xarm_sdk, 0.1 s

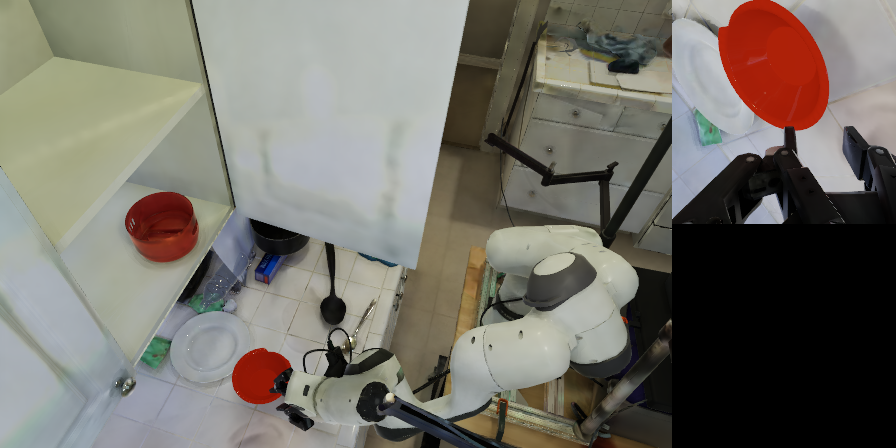R 501 425 105, 67 -13 -73, -56 55 -61, 35. Camera 229 827 1214, 21 -64 -74, -95 -31 0
arm.set_servo_cartesian([500.7, 425.4, 104.8, -139.9, 17.4, -120.3])
arm.set_gripper_position(356)

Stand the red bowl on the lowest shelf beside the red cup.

arm.set_servo_cartesian([494.3, 423.8, 91.6, -138.4, 15.8, -117.7])
arm.set_gripper_position(360)
